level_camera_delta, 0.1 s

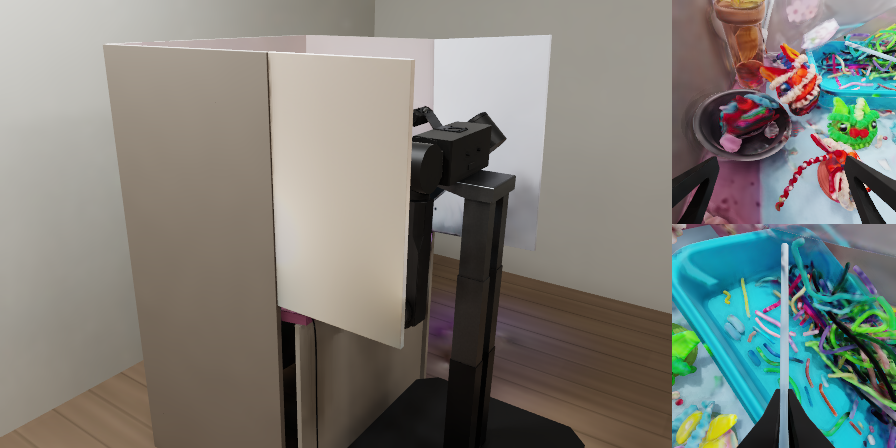R -171 692 1950, -71 70 7, -21 -31 93, 5. L -179 679 1648, -74 38 55, 60 -1 80, 99. Camera 798, 0 34 94, 100 0 0

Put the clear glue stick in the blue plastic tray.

R476507520506484496495
